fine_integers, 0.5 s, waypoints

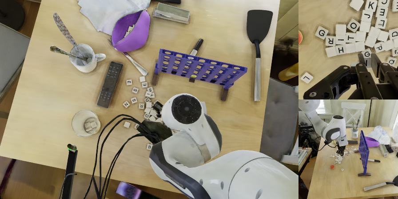R 415 211 58, 1 6 -100, 29 95 6, 17. Camera 297 236 1051, 16 6 -99, 39 -92 1
41458,21137,5785,4678,30996,1002,1708

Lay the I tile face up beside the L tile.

43760,7995,5785,-5804,31117,3024,10
